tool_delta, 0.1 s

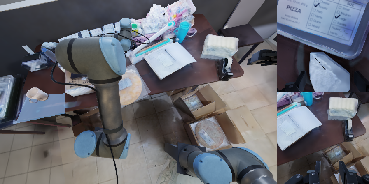R 381 314 231, 9 86 50, 99 -1 -16, 38. L -142 732 701, -9 98 15, 85 0 52, 87. Camera 749, -7 92 39, 100 8 0

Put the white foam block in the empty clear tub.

R500500500500500500501 L500499504500500500501
